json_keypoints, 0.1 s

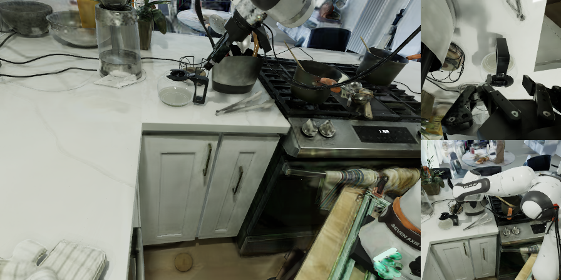R 676 54 156, 40 29 -87, -58 82 0, 62. Camera 215 635 445, 44 -64 -63, -74 -66 15
{"arm": {"points": [628.2, 20.0, 260.3, 700.3, 20.6, 155.9, 652.6, 87.7, 155.9]}}

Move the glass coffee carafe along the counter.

{"arm": {"points": [639.1, 26.2, 231.3, 711.1, 27.3, 127.0, 663.9, 93.7, 127.0]}}
